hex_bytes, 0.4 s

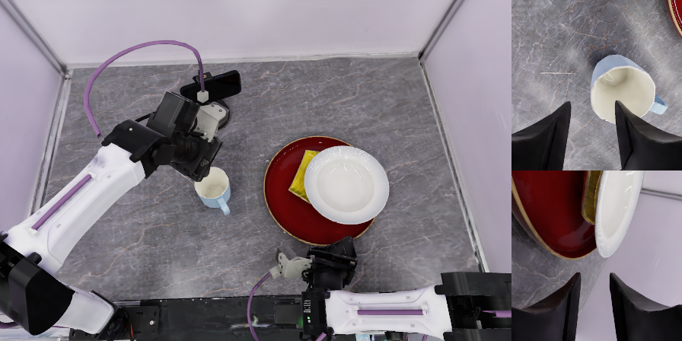R 188 757 138, 17 47 87, 12 -88 45, 30. L -142 696 311, 26 89 37, 82 0 -58, 45. Camera 848, -1 92 39, 100 1 0

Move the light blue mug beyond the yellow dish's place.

8077C18857FD8087FFA278118067FF7FB80C80976E
